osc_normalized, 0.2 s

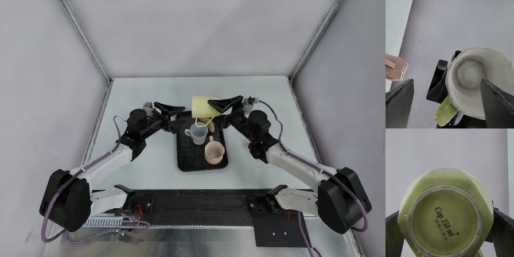R 314 -44 275, 76 65 -2, -1 -1 -100, 77. L 312 73 235, 69 -70 -19, 28 2 96, 63. Camera -119 12 854, 51 2 -86, 1 -100 -2

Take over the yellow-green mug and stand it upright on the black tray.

[0.001, 0.000, 0.002, 0.000, 0.000, 0.000, 0.15, 0.022, -0.086, 0.008, -0.026, 0.008, -0.025, -0.43]
